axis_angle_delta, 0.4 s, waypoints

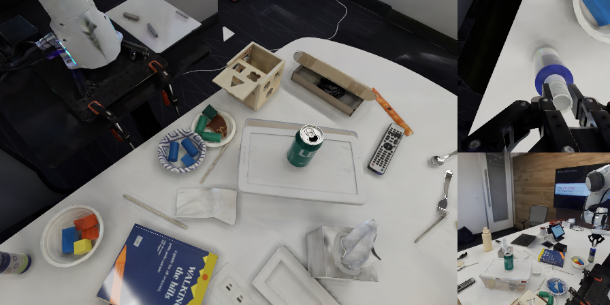R 272 -521 180, -1 0 -100, 94 35 -1, 24. Camera 693 -178 728, -30 34 -89, 74 68 1

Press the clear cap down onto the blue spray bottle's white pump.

position: 0.0 0.1 -0.6; rotation: 0.37 0.86 0.35 0.2; gripper: 4.8
